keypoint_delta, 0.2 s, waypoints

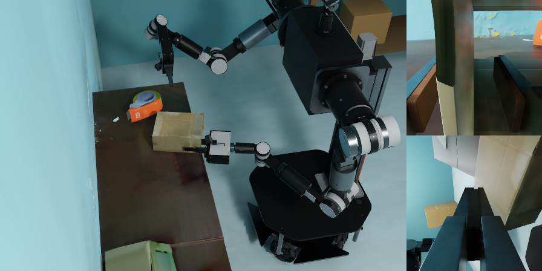R -129 1325 1690, 17 42 -89, -8 91 42, 0. L -58 1473 1482, -100 1 8, 8 0 100, 32. Base. Camera 1516, 0 69 72, 100 0 0

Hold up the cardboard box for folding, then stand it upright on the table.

R500500500 L498499501499500495500501504 B500500500
